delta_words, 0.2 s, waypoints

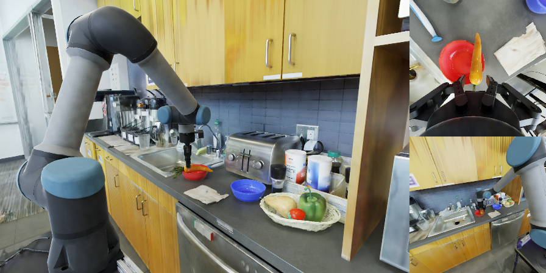R -88 326 1001, 1 100 -1, 6 -1 -100, 55. Camera 416, 0 19 98, 100 2 0

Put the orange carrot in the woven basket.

R right 1 down 19 near 1 tipaway 0 open 1
